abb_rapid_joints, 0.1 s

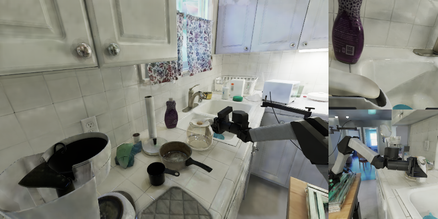R joints -8 129 94 29 -16 -12, 654 -57 70, 99 13 -9, 14 -97 18, 17. Camera 75 515 495, 85 -38 -35, -43 -90 -6
MoveAbsJ [-8.2,128.6,94.2,28.9,-15.6,-11.9], vmax, fine, tool0;
g_MoveTo 17.0;

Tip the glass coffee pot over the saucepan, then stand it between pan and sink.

MoveAbsJ [-8.2,126.6,98.0,23.2,-15.6,-11.9], vmax, fine, tool0;
g_MoveTo 0.0;
